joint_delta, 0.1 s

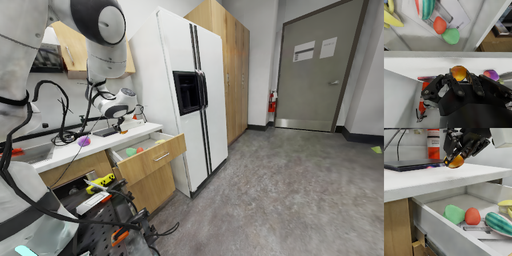R joints -32 42 76 -144 13 178 -78, 464 -337 250, 70 10 -71, -11 99 3, 42. Camera -439 -182 449, 71 -63 -30, -69 -71 -13

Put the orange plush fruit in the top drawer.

R484473507488506492511460
